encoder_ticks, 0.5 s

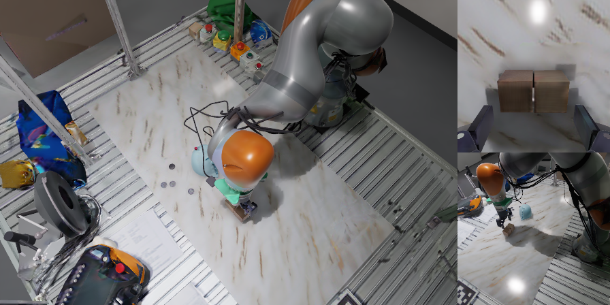R joints 10 40 0 -83 -1 57 10, 585 105 85, 0 0 -100, 3 -100 0, 87. Camera 842 320 1121, -31 -33 -89, -76 65 2
2159,2505,2054,1109,2042,2700,2163,87

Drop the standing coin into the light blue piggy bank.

2165,2515,2048,1116,2043,2699,2163,84
